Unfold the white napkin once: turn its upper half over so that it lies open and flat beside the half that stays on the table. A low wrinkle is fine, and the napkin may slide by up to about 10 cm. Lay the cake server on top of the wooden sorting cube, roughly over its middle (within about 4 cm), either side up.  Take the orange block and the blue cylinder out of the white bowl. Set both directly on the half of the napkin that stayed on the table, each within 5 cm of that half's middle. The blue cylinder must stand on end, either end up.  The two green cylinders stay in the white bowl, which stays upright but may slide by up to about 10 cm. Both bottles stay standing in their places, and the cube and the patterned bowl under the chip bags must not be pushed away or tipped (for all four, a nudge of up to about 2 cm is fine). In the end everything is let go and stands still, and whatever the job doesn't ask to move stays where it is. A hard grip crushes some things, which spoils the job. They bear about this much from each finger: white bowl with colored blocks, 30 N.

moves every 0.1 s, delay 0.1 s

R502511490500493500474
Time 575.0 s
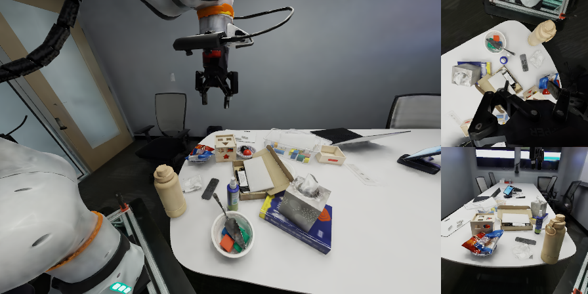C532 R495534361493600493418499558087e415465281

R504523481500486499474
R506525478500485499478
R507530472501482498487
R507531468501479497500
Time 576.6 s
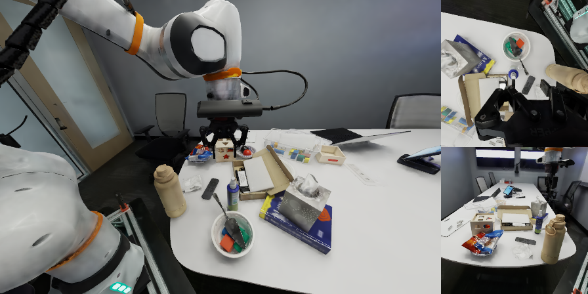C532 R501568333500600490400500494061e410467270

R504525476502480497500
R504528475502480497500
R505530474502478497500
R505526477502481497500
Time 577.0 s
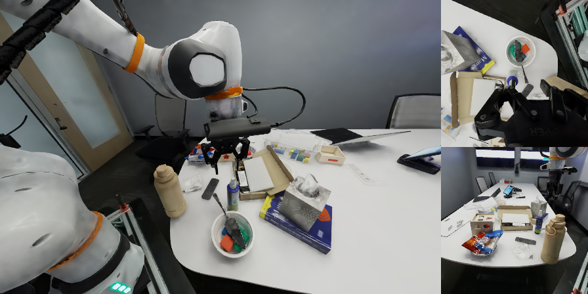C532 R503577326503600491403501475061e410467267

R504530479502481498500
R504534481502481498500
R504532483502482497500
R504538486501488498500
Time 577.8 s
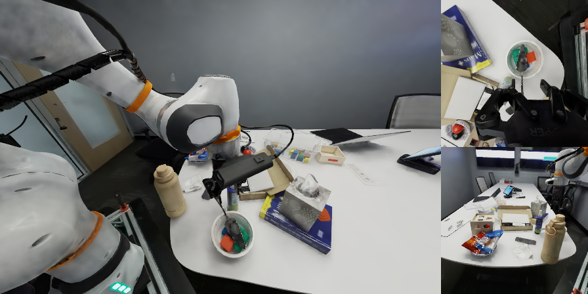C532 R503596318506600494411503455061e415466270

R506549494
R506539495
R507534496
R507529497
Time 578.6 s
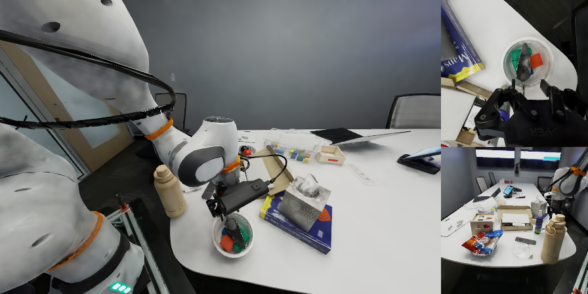C532 R503617316507600493411503454061e432466285

R504513501
R504511501
R504510501
R505510501
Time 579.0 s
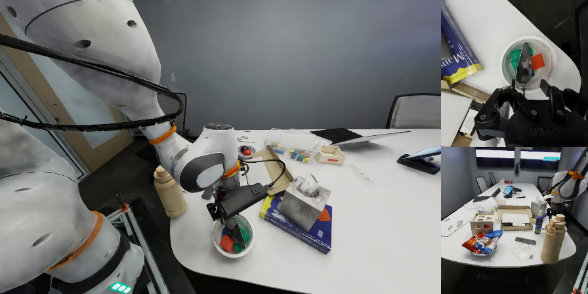C532 R503621316507599492411502454061e436467289

R505508501
R505505501
R505502502
R505500502
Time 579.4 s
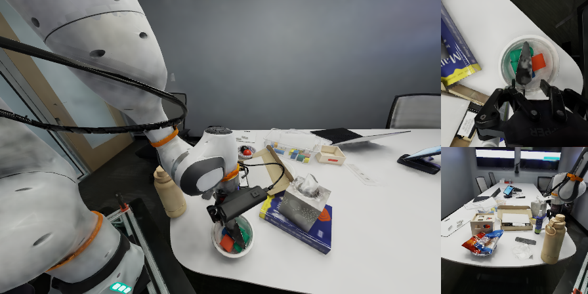C532 R503623316507599492411502454061e438467291

R506499502
R506499502
R505499501
R503500501
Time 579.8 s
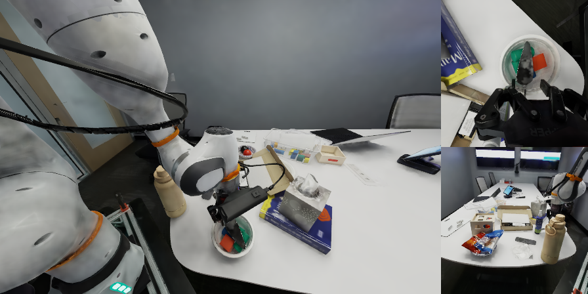C532 R504623316507600493412503453061e438467291

hold
hold
hold
hold
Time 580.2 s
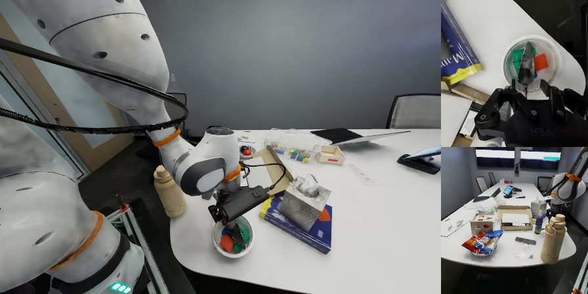C532 R505623317507600494412503453061e439468292

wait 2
R500509500
R501519499500501500500
R500527499
R499532498499502500500
R499527500
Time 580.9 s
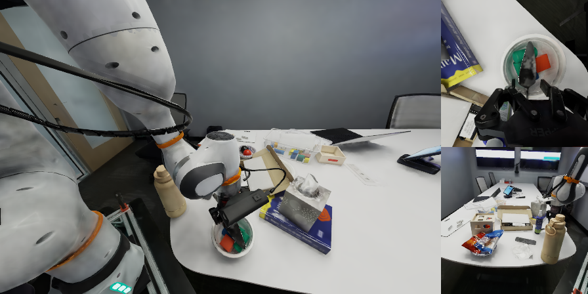C532 R505627316508600495411504454061e442469296

R500520500
R501511501499500501460
R501505501500500501460
R501501501501500500460
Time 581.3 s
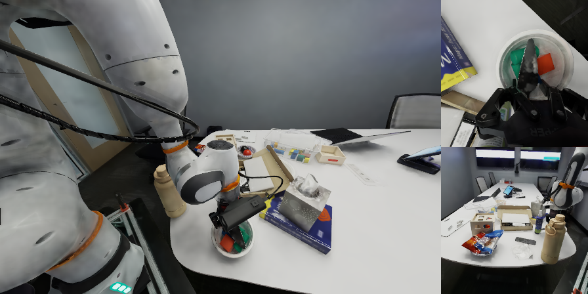C532 R504633316507599493411503455053e447472302

R501500500501500500460
R500500500501500500460
R500500500501500500460
R500500500501500500460
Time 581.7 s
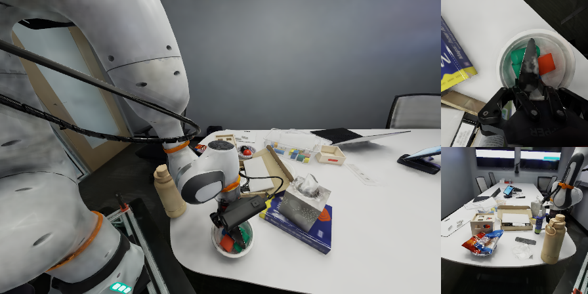C532 R505633316507600493411503455047e447472302

hold
hold
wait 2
R500475500
R500451500
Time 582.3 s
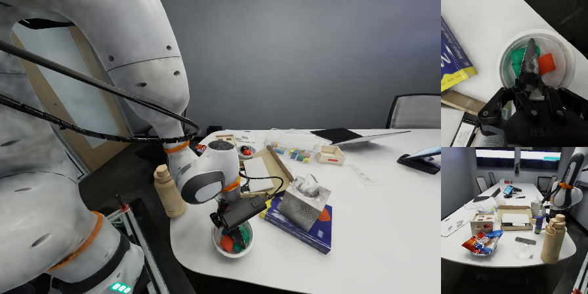C532 R505633316507600493411504455047e445471300

R500428503
R497411507
R494427507
R492428513501504499490
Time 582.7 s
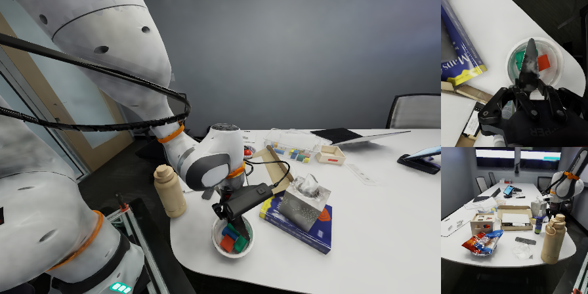C532 R508615318507600494411503454047e434467288

R491431517500506500490
R491432531498508500490
R494432543498509500490
R495444547498509500490
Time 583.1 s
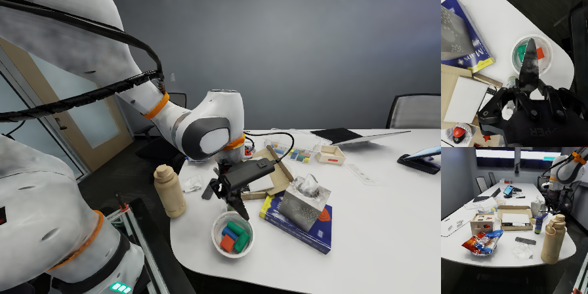C532 R507600325506600495410504457047e423465276

R495457546498509501490
R496469542497509501490
R498480529497508501490
R499485530496509501490
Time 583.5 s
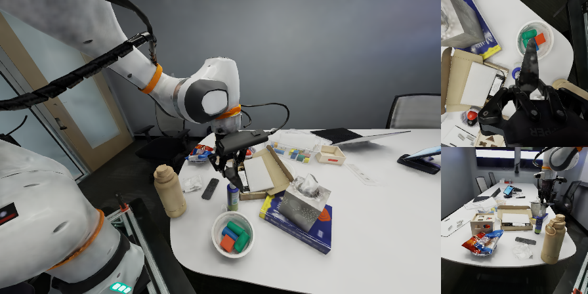C532 R505586341506600496408504462047e421465276

R500488533496509501490
R500488540496509501490
R501490533496508501490
R501492535496508501490
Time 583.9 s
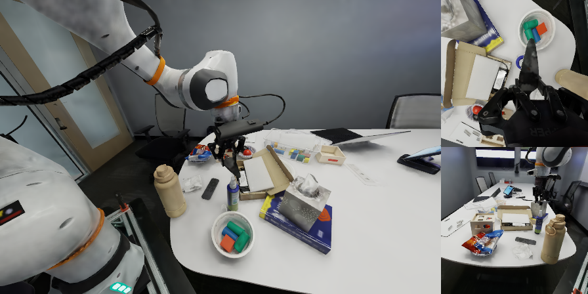C532 R505583353506600496406504466047e424465281

R501494537496509501490
R501494542497509501490
R501495534496508501490
R501497536496508501490
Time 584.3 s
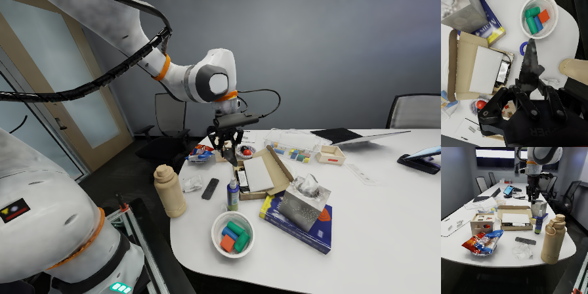C532 R505582363505600496405504470047e427465288

R501499537496509501490
R501499542497509501490
R501499535496508501490
R501501536496508501490
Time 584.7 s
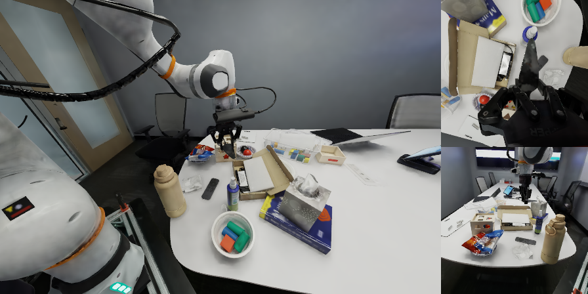C532 R505582376504600495403503474047e431467297

R501502538496509501490
R501503543497510501490
R501502535497508501490
R501504537496508501490
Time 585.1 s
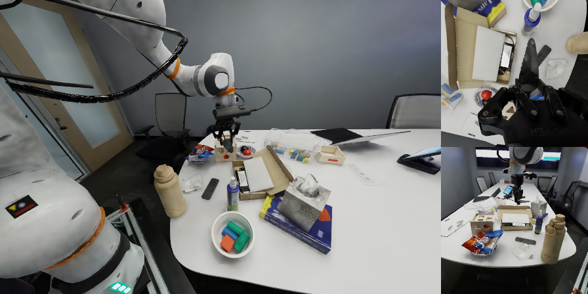C532 R505583388504600495402503479047e434469305

R501505538496509501490
R501506543496510501490
R501505535497508501490
R501507537497508501490
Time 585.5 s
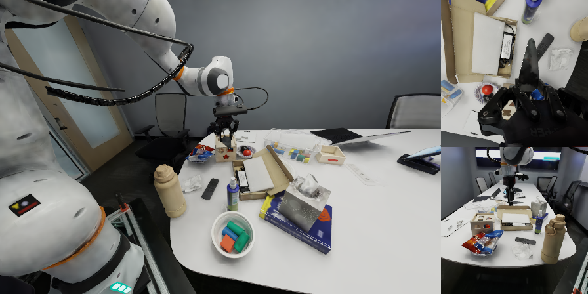C532 R504585399503600494402502483047e437472313

R502509538497509501490
R502509542497510501490
R502508535497509501490
R501510536496508501490
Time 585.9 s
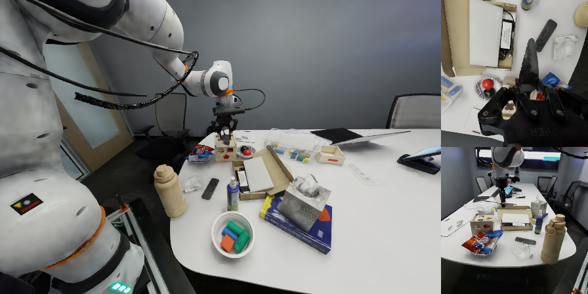C532 R504589412502600494401501488047e441478323

R502512537496507501490
R502513541497507501490
R502511534497507501490
R502514535497506500490
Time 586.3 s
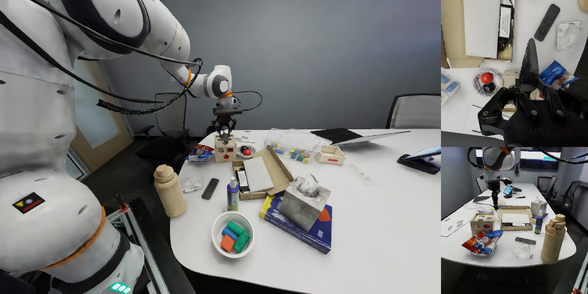C532 R504593423501600494400501490047e444485331

R502517536497506500490
R502518537497505500490
R502516532497505501490
R503518523497505501490
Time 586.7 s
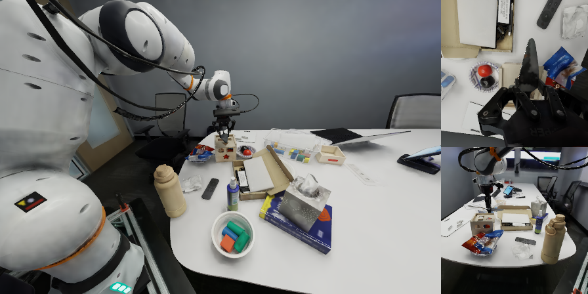C532 R503599433501600493400501491047e446492339

R504518515497505500490
R504517509497505500490
R503515506498505500490
R503511505498505500490
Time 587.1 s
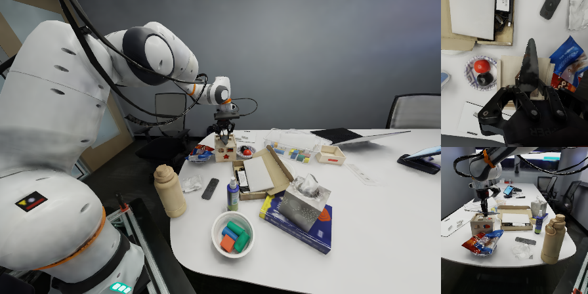C532 R504605438501600492400500491047e448498344

R503508504498505500490
R503506504499505500490
R503506503499505500490
R502506503499504500490
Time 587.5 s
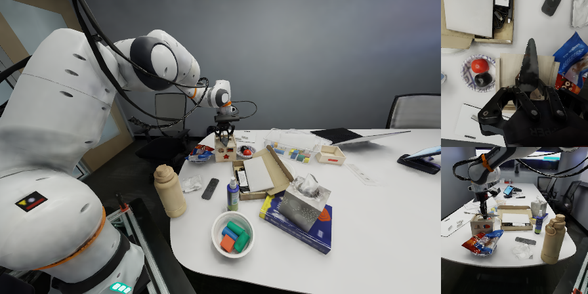C532 R504609439501600492400500491047e448501345

R502506503499504500490
R503503503499504500490
R503501502499505499490
R503501500499505499490
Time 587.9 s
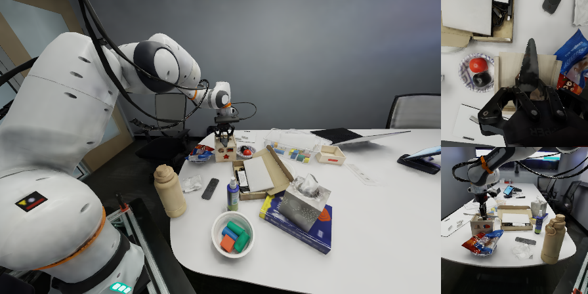C532 R504610440500600492400500491047e449503346

R503501499499505500490
R503500498499505500490
R503500498499504500490
R503500498499504500490
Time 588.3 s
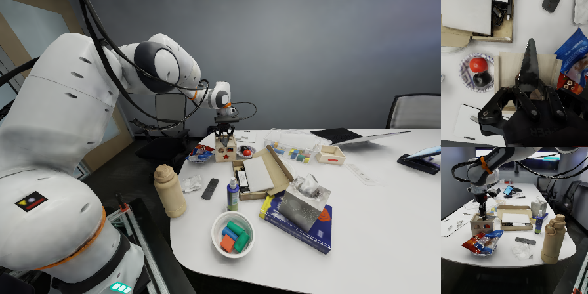C532 R504610440501600492400500493047e449503347

R503500498
R502500497
R502500497
R501501497
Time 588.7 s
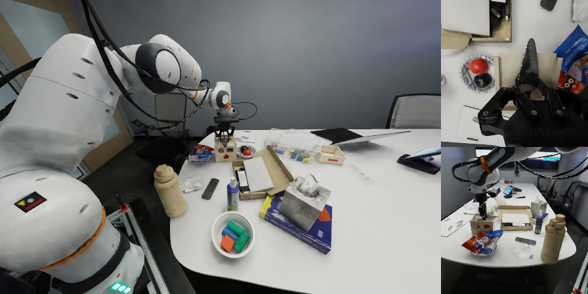C532 R504610440500600492400499496047e449503347

R501501498
R501501498
hold
hold
hold
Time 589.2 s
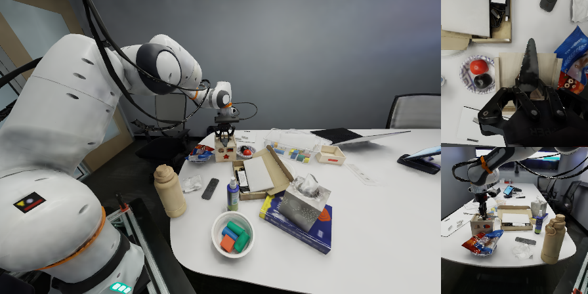C532 R504610440500600491400499496047e450503347

hold
hold
hold
R500500499500500499515
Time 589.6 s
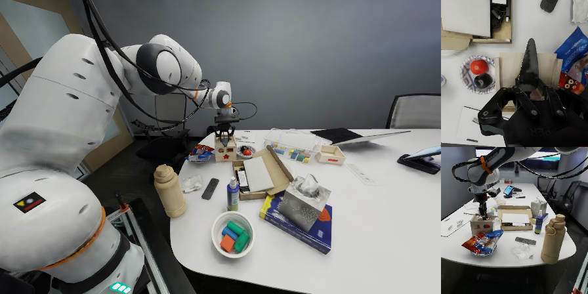C532 R504610440500600491400500495047e450503347

R500500499500500500515
R500500499500500500515
R500500500500500500509
R499498501
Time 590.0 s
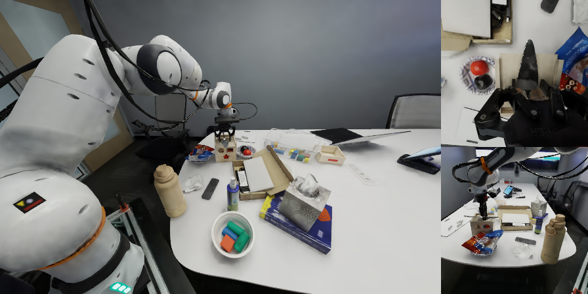C532 R505611439500600491400500495061e450504347

R499498501
R499498501
R499498501
R499498501
R499498501
R499498501
R499475500
R498451500
R489447489
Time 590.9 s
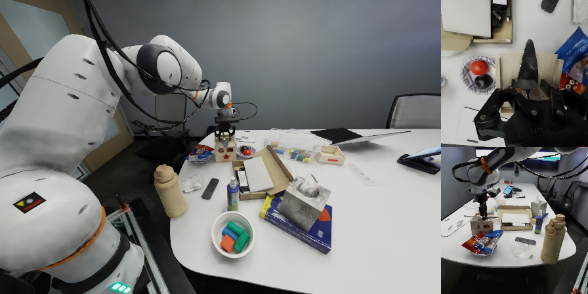C532 R505609440500600491400500495062e449503346

R479450477
R471462467499499499500
R464480457497498499500
R460492452497497498500
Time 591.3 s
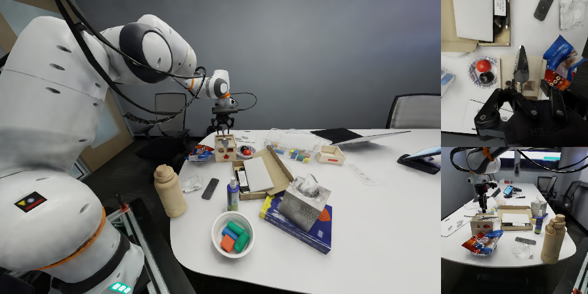C532 R501596437501600491400500495062e446495341

R459500451497497497500
R469501461499498497500
R470504462499498497500
R470505461500497497500
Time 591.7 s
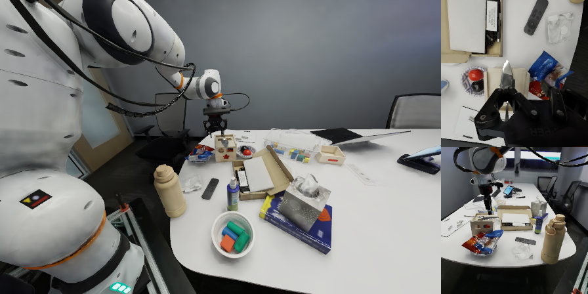C532 R491596427503599487400502492062e441486335

R468507458499497497500
R473505466500498497500
R472506465500498497480
R471507465500497497480
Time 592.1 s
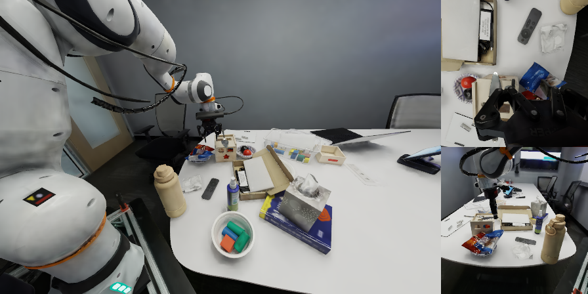C532 R482599417506599484401504490058e436480329

R468510461500497497483
R474507468500497497493
R473508467500497497500
R473510467500497497500
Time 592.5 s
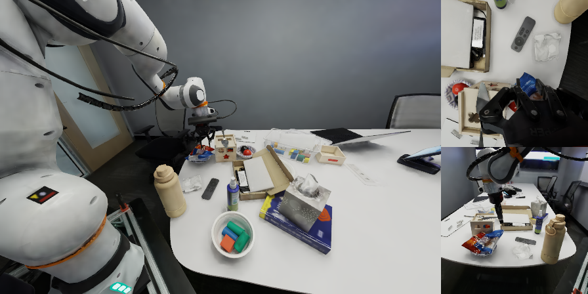C532 R475602409508598481401506487041e433477325

R470513463500497497500
R476510470501498497500
R475511469501498497500
R474513469501497497500
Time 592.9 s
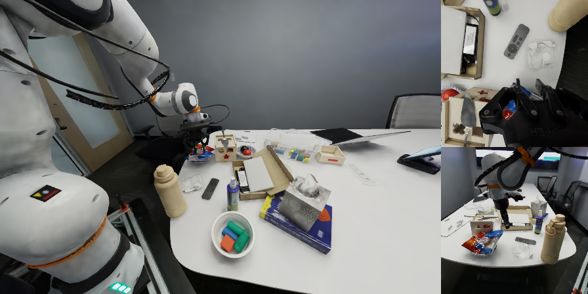C532 R467607400512597479402508484042e430474321

R471516465500497497500
R476512472501498498500
R476514472500498498500
R476516471500497497500
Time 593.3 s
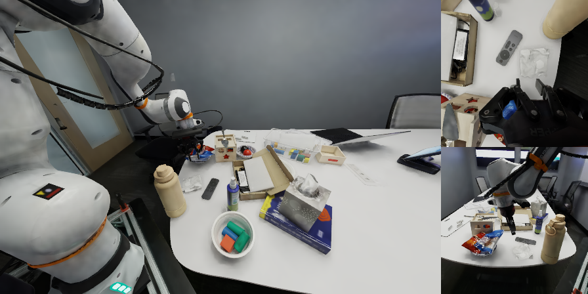C532 R460612392514596477402510481042e428473318

R474520469500497497500
R478516475501497498500
R479520475501498498500
R481523476501498498500
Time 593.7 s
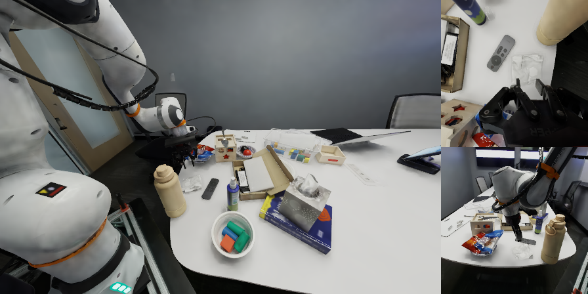C532 R453619385517595475403512478042e427473318

R480526475
R482523480501498499500
R487525486
R492525492
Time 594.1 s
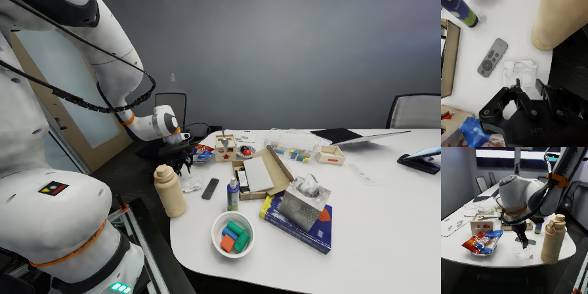C532 R448625379520595475404514476042e426473320

R495525495
R496524497
R497521498
R498517498
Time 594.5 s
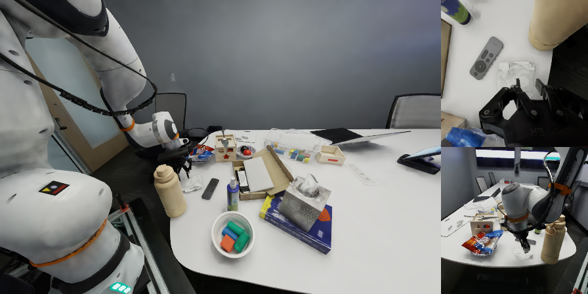C532 R447631377520595475404514476042e427475323

R499514499
R500512500
R500512500
R500512500
